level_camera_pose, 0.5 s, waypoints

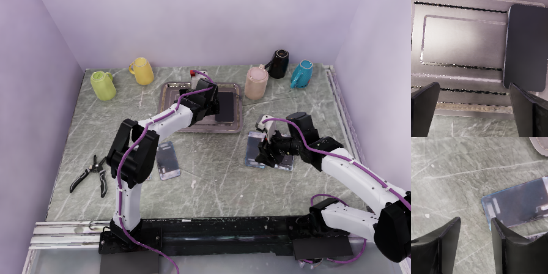R 169 843 426, -71 63 32, 47 7 88, 39. L -30 866 641, 0 64 77, 100 -6 5, 85. Camera 965, -1 86 51, 100 2 0
R542711357429563532547507588039 L492717410500564577600494505085

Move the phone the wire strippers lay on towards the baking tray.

R542711357429563532547507588040 L451720378495577563599495514084
